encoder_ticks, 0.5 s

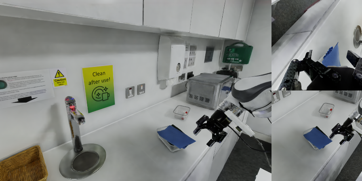R joints 8 -41 -13 -167 45 133 6, 360 90 121, 26 60 -75, 54 55 63, 87. Camera 144 650 537, 75 -59 -31, -62 -79 0
2134,1580,1899,146,2556,3566,2118,87

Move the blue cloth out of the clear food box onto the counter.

2120,1588,1817,102,2751,3614,2135,87
